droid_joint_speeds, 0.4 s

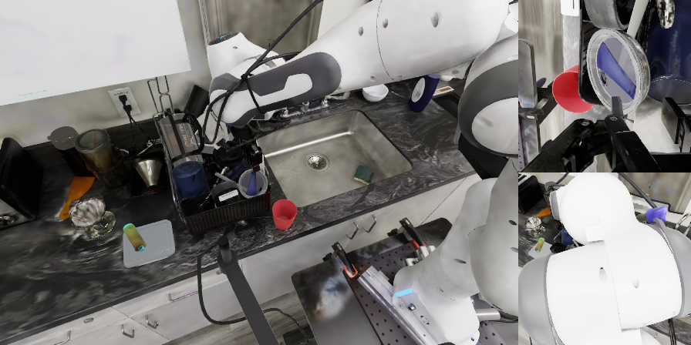R joints 51 14 -16 -110 6 111 117, 439 330 214, -19 -9 -98, 98 7 -20, 39. Camera -45 490 810, 59 -22 -78, -35 -94 0

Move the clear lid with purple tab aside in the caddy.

[0.00, 0.00, 0.00, -0.03, 0.01, 0.04, -0.01, 0.55]
